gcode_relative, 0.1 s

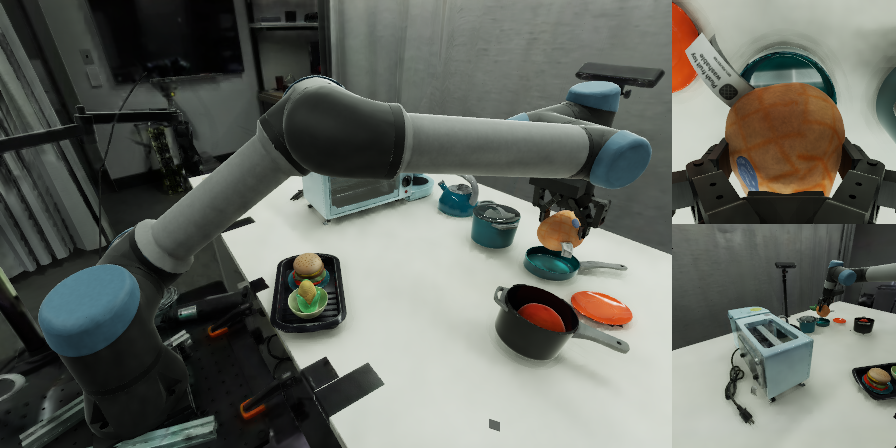R 870 -196 116, 18 0 -98, 0 100 0, 69. Camera 121 -479 512, 44 75 -50, 85 -53 -5

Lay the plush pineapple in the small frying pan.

G91 G1 X0.0 Y0.0 Z0.0 A0.0 B0.0 C0.0 S28.9
